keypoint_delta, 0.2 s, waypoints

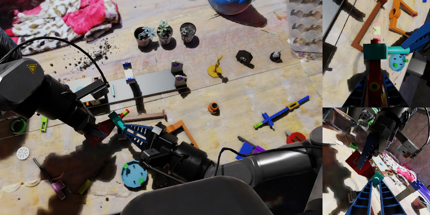R -95 731 174, -87 13 47, 31 -59 74, 13. L -174 754 172, 50 84 -21, 58 -50 -64, 29. Camera 841, 0 95 31, 100 0 0

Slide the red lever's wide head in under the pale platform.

R500500500504492510496508490 L487478505498503502503498496
